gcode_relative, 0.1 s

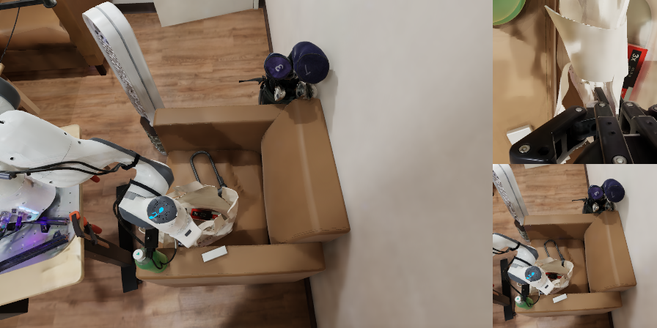R 506 -265 47, 0 9 -100, 21 97 9, 9. Camera 646 -557 1054, 13 44 -89, 96 -28 0

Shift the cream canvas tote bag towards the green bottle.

G91 G1 X0.5 Y-0.2 Z-0.3 A0.0 B0.0 C0.0 S0.0
